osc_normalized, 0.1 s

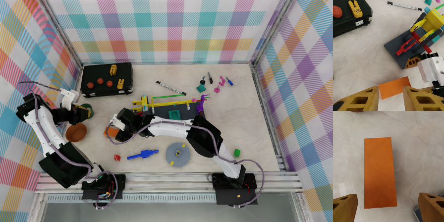R 235 235 80, 23 64 -74, 95 -31 3, 63. L 257 355 239, 54 -55 -64, -51 -82 27, 24. Camera -163 1 960, 50 1 -87, -1 -100 -1

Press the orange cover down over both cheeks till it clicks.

[0.000, 0.004, 0.000, 0.004, 0.001, 0.002, -0.38, 0.000, 0.000, 0.000, 0.000, 0.000, 0.000, 0.48]
